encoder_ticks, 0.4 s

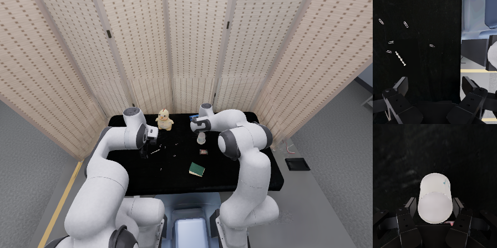R joints 8 27 5 -114 -4 141 -10, 594 -109 91, 0 0 -100, -32 -95 0, 59. L joints 0 -41 1 -154 0 112 46, 324 253 318, -1 -1 -100, -100 0 1, 85. Camera -120 33 1109, 63 -1 -78, -1 -100 1
2142,2361,2108,752,2006,3652,1929,59,2052,1576,2057,298,2044,3317,2572,85

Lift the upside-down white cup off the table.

2146,2383,2103,759,2000,3668,1937,59,2052,1576,2057,298,2044,3317,2572,85
